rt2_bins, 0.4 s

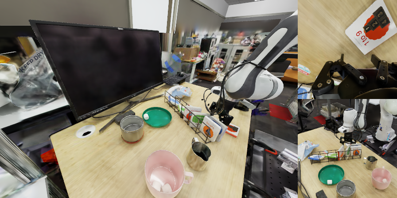R 383 -81 21, 8 7 -99, -69 72 0, 80. Camera 356 515 444, 58 -63 -51, -73 -68 1

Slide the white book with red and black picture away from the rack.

0 119 129 126 119 136 127 24
